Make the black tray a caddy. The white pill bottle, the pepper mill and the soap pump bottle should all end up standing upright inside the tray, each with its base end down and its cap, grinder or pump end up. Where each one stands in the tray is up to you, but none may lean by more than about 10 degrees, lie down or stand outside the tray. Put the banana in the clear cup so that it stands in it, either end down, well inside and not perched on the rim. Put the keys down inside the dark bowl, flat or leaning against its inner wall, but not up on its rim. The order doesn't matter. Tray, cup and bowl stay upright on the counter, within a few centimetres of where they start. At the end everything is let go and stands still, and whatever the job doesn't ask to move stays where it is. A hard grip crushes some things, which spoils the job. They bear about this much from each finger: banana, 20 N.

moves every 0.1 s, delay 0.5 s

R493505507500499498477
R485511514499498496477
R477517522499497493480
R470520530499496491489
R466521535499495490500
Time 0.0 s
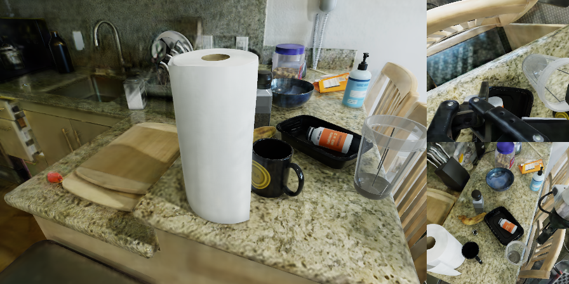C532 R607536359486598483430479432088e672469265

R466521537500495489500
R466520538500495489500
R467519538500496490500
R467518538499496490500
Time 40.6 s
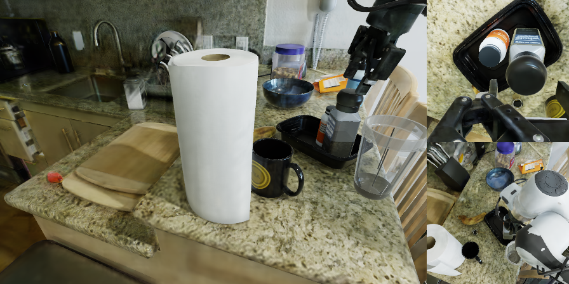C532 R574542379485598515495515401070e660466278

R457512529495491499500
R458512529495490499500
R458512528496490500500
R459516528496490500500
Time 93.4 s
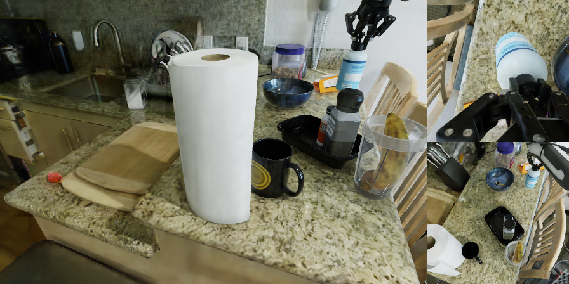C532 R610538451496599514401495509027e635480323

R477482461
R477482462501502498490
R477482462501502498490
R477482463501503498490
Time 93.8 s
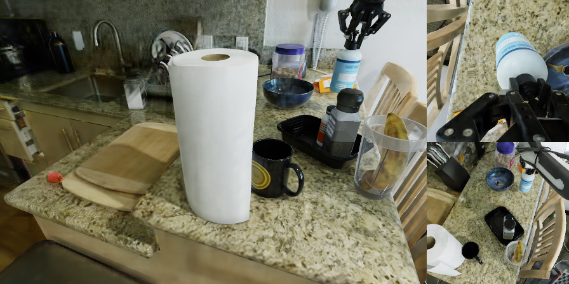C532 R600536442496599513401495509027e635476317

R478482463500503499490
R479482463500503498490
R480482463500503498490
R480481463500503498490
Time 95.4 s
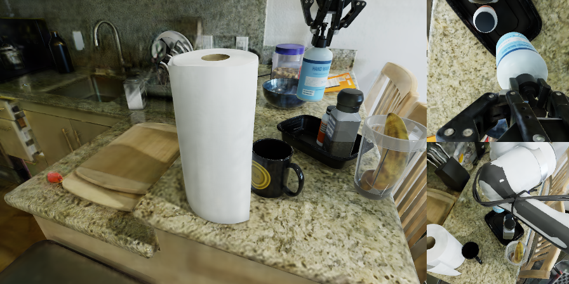C532 R562528405495599512401494509027e637469300

R503509495503503499490
R504506496503502499490
R504503496503502500490
R505501498503502500490
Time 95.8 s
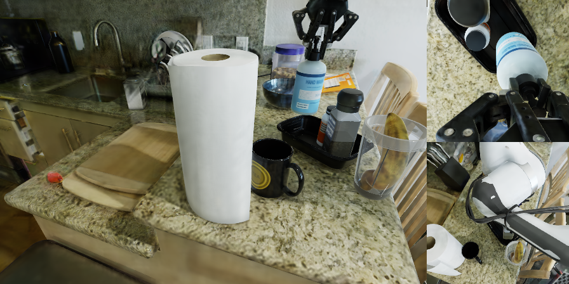C532 R559534400497599511401496509027e637469299

R506500498503503500490
R505500498502503499490
R505500498502503499490
R505497498503502499490
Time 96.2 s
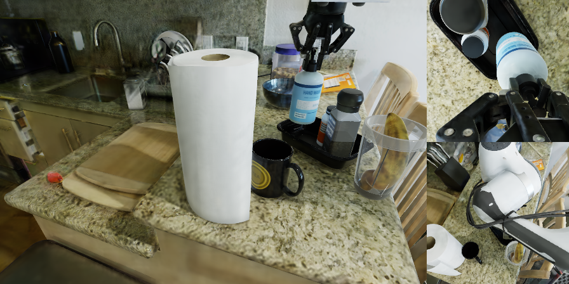C532 R558540399497599511401496509027e637469299

R504495499503502500490
R504493499503502500490
R504491499503502499490
R505490499502502499490
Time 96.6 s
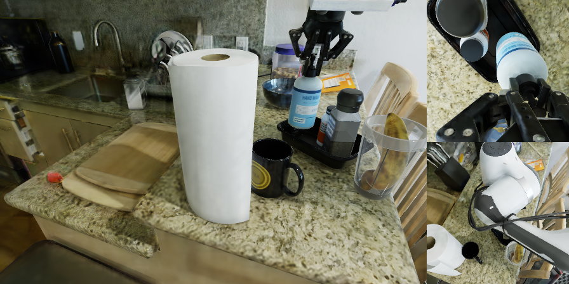C532 R558543399497599511401496510027e637469299

R505490499502502499490
R504491499
R504494498
R504497499
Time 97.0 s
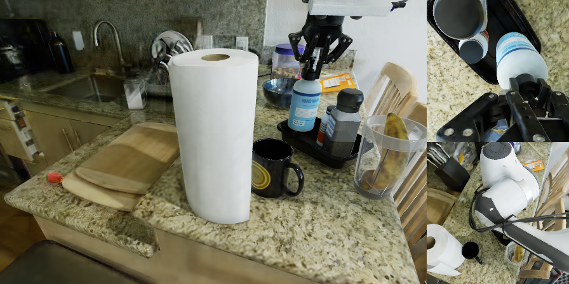C532 R558544399497599511401496510027e638469299

R503500499
R502502499
R501502499
hold
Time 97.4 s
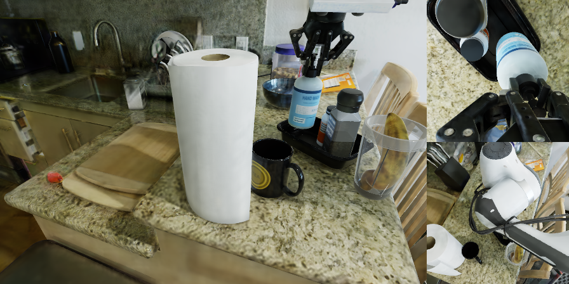C532 R558541399497599513401495511027e638469298

hold
hold
hold
hold
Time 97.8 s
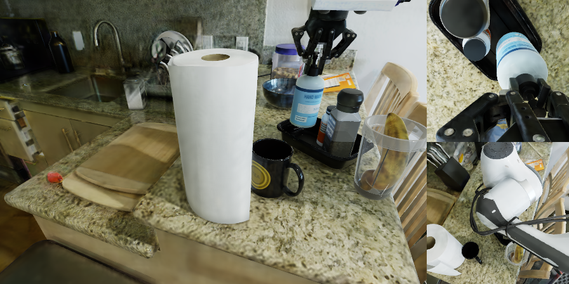C532 R559541398497599513401496511027e639468298

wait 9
R500508502
R500517502
R500524503
R500528503
R500526503
R500522503
R500514502
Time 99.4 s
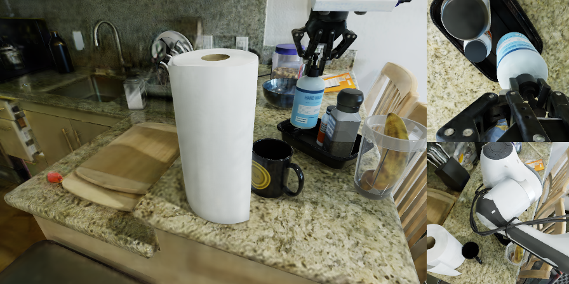C532 R560542398498599513401497511027e639469298

R500511502
R500511502502500502490
R500512502
R500514502
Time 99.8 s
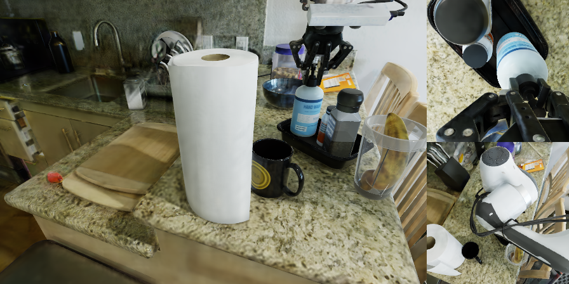C532 R560549398500599512401498511027e637469299

R500514502
R500512502
R500508502
R500506502
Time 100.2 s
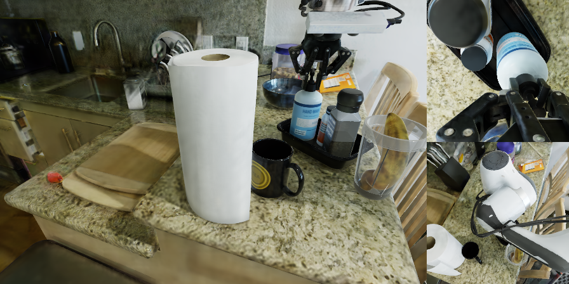C532 R560551399500599512401498511027e637469299

R500504502
R500504502
R500504502
R501503501
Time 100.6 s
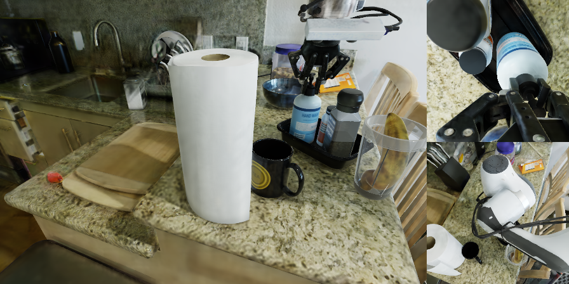C532 R560554399500599512401498511027e637469299

R502502500
R502500499
R502499498
R502499498
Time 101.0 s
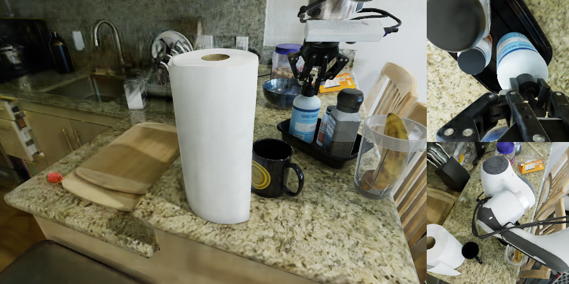C532 R559555399499599513401498511027e637469299

R502499498
R501499498
R501499498
hold
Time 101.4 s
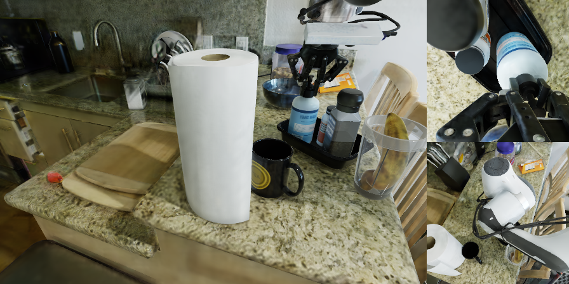C532 R559555400498599514401497511027e637469299

hold
hold
hold
hold
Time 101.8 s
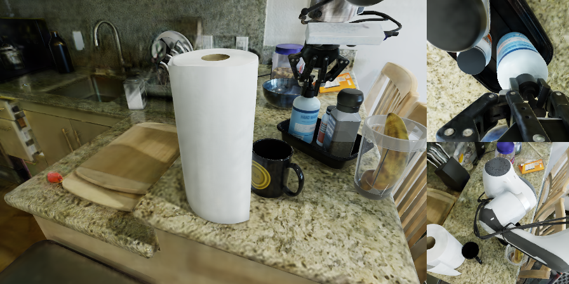C532 R560555399498599514401497511027e637469299

hold
R499500500500500500523
R499500500500500500523
R499500500500500500523
R500501500500500500516
R500503501499501500508
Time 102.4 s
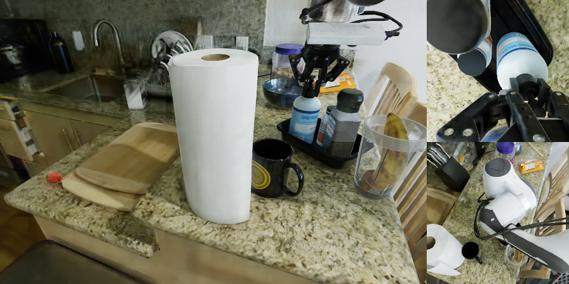C532 R560555399498599513401497511027e638469299

R500505501
R500505500
R500505500
R499505500
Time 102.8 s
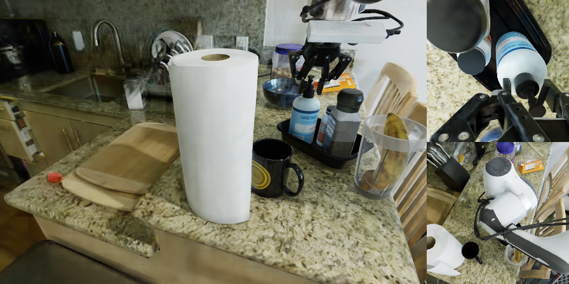C532 R560554399497599514401496511050e638469298

R499504500
R499503500
hold
hold
hold
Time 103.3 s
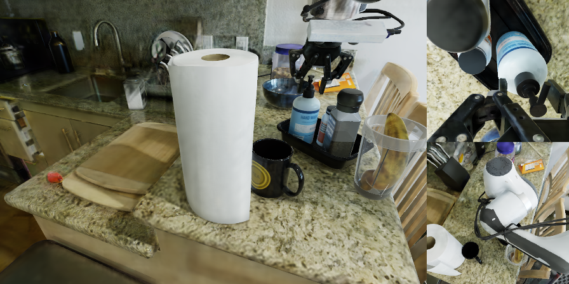C532 R560554399498599514401496512050e638469299

R499488500
R499477499
R500466497
R502458494
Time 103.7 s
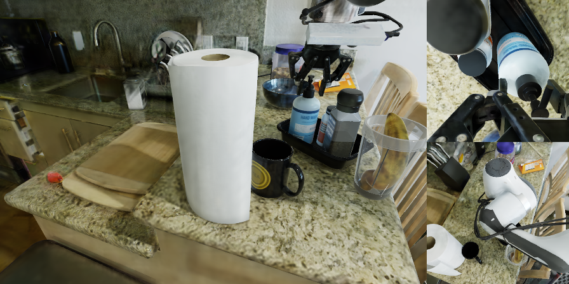C532 R560555399498599513401497512050e637469299

R505454490
R508453486
R511455483
R514457480
R516459479
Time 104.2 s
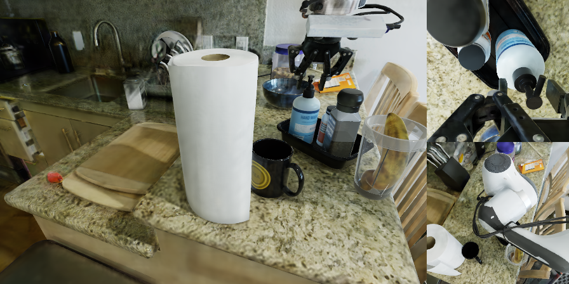C532 R560549400498599514401496512050e638469298

R517460479
R517463481
R517466483
R514476488
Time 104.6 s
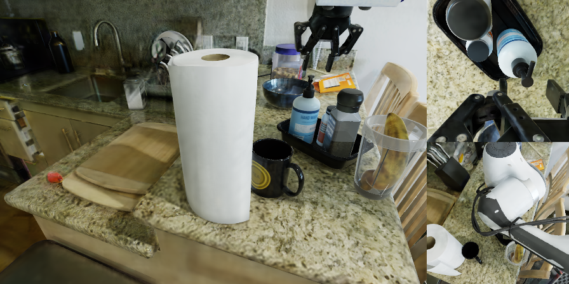C532 R561537396497599513401495512050e642468296

R510486492502500497500
R507493496502500497500
R506497498501500497500
R506498498
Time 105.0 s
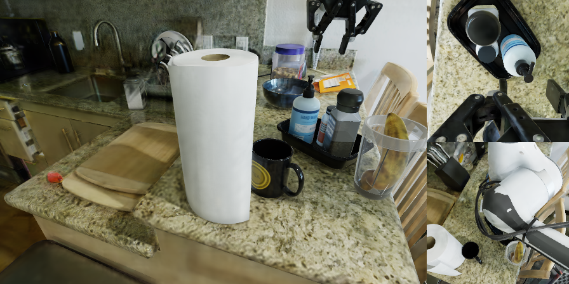C532 R564526391496599512401494512050e646466293

R506498498
R504497499
R502497498
R501497498
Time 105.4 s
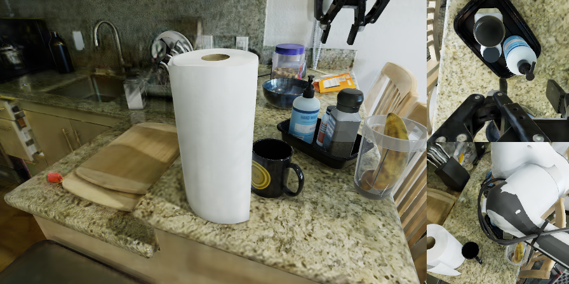C532 R566523390496599512401494512050e648466291

R500498498
hold
hold
hold
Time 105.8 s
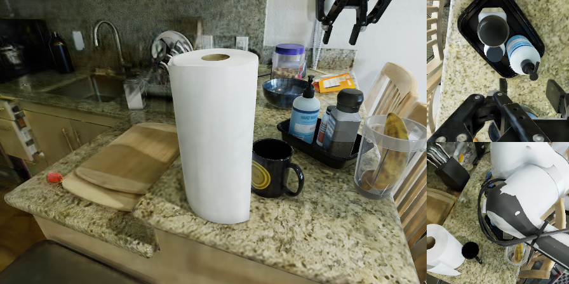C532 R567523390498599513401496512050e648466291

hold
hold
hold
hold
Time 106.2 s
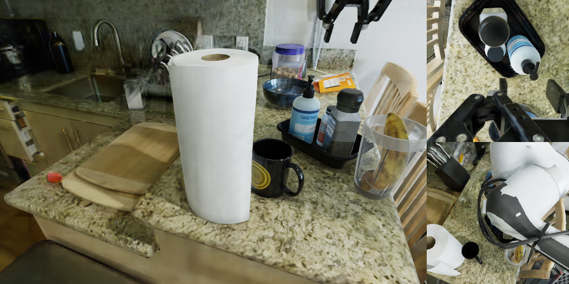C532 R567522389498599513401496512050e649466291

hold
hold
hold
hold
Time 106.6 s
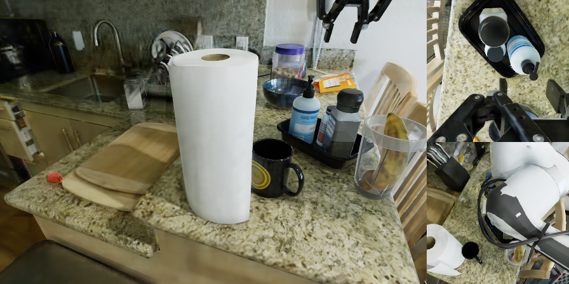C532 R567522389498599513401496512050e649466291

hold
hold
hold
hold
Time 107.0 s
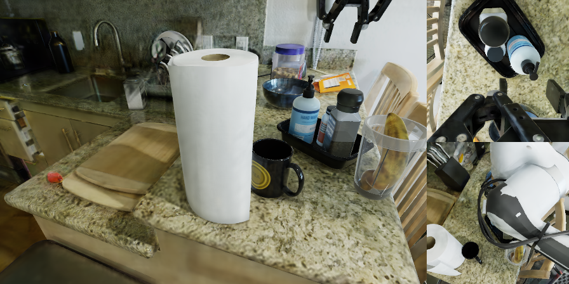C532 R567522389498599513401496512050e649466291

done
